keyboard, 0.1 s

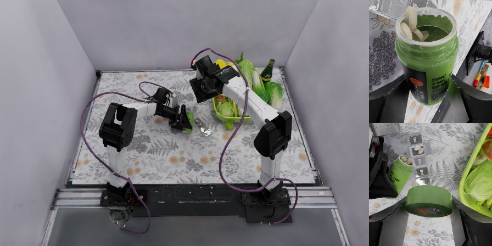R 60 736 582, -25 83 50, 90 0 44, 49. L -14 888 521, 83 56 -4, 53 -81 -24, 49. Camera 943, -3 85 52, 100 3 0

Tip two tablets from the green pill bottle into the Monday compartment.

R> x42 L> i4 l1 x43
